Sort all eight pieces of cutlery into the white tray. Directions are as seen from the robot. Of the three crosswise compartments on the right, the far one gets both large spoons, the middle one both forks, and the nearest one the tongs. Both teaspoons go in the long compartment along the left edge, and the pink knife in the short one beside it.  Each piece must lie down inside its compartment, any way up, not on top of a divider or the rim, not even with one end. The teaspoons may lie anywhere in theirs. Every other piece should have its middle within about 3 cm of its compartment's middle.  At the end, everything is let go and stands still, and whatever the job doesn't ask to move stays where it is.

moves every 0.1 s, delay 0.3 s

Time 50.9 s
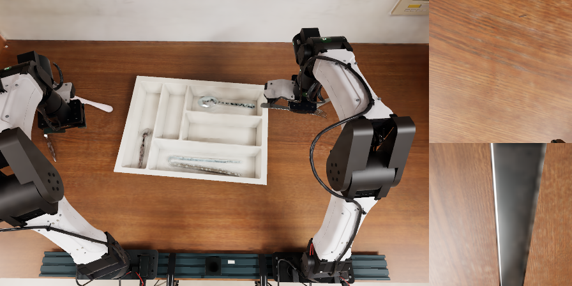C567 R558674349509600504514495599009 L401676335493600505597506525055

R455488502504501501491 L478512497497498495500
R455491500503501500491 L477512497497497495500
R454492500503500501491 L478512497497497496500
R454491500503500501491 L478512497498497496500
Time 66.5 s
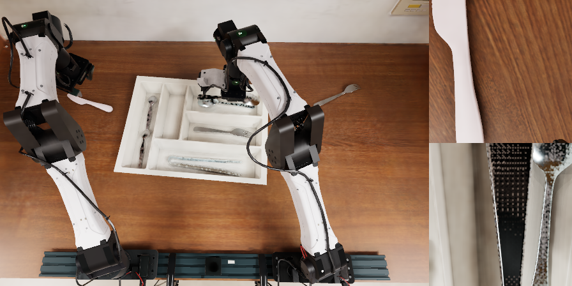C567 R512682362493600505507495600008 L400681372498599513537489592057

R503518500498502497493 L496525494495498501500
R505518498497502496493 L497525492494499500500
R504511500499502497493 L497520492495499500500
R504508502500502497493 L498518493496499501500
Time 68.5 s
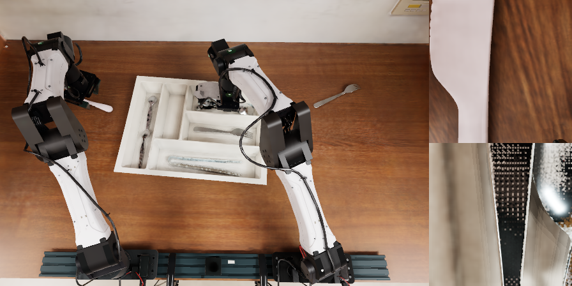C567 R510697363497600503507497600008 L398699370499600505530496595057

R499498502
hold
hold
hold
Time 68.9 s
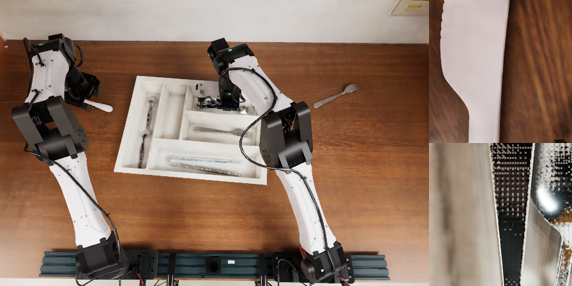C567 R510697364497600504508496600008 L398699370498600504530497595057

L500504500
L500509500
R499499500500500500514 L501507499499500499460
R499500499500500500511 L501506499499500499460
R499500501500500500508 L502506499499500499464
R500500500 L502505499499500499482
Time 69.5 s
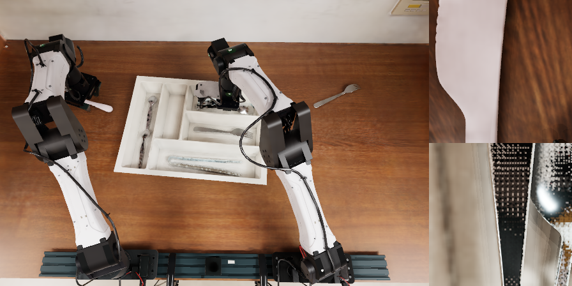C567 R510697364497600504508496600009 L398700370498600504530496595046

L502505499499500499487
L501506499499500499487
L501506499499500499487
R499496502501500500500 L500491502502500500490
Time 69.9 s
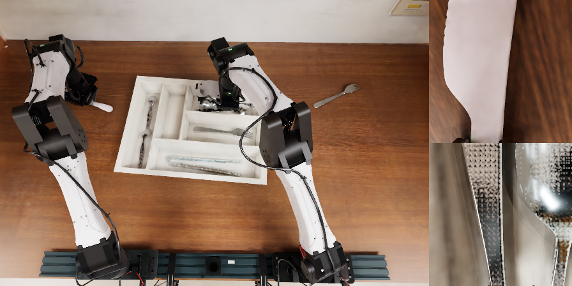C567 R510696364497600504508496600019 L398700370498600504530497595014

R499490503 L499476506504500501490
R498485505502500501500 L498464509506500502490
R498469505505500502500 L505447510508504502490
R498455503506500503500 L513436510509508503490
R510444505506507503500 L523426506509513503490
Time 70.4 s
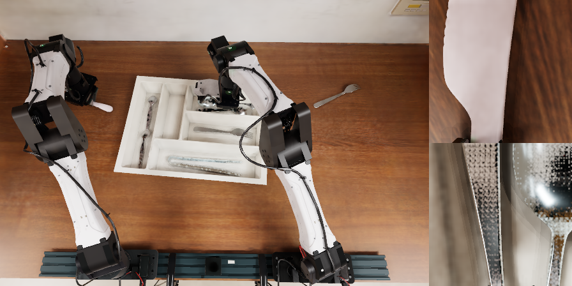C567 R510694365496600505508496600019 L398699370498600504530497595014

R508449509508507504500 L519430511511512503490
R515445511509511504500 L523423511513514503490
R526449510508517503500 L526434504510515502490
R533450511507523503500 L531441498507517502490
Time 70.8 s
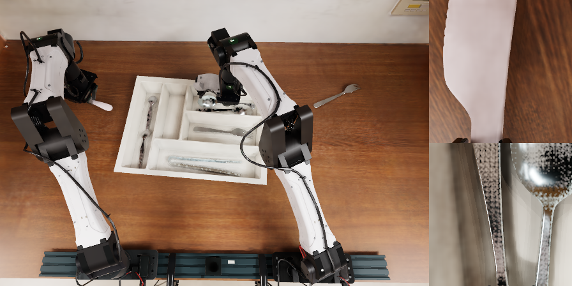C567 R511687364496600505510495599019 L401692368498600502535499594014

R538460510505526502533 L534453498507519502490
R540473509503527501533 L534466496507519501490
R540480509503527500515 L532474496506519501490
R541482507502528500500 L531476496507519502490
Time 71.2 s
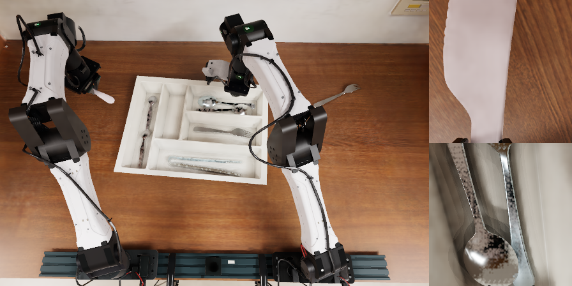C567 R518677367496599509527492596027 L409679368498600507547495588014

R541482505501528500500 L532474497508519502490
R541482505502528500500 L533472497508519502490
R541485505503527500500 L532471498508519502490
R541488503503527500500 L531472498508519502490
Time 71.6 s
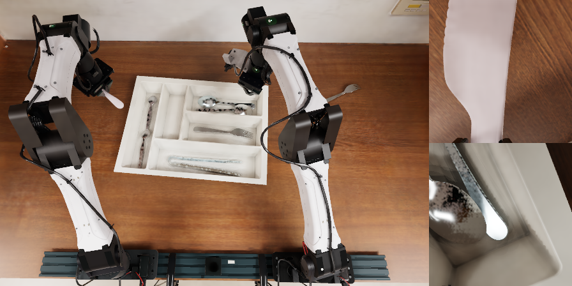C567 R531676370499600509552493585051 L418679366499600508562495579014

R542487502503527500500 L531474497508519502490
R542485504504528500500 L531475497508519502490
R541484506505528500500 L531474497508519502490
R540484506506527500500 L531474497508519502490
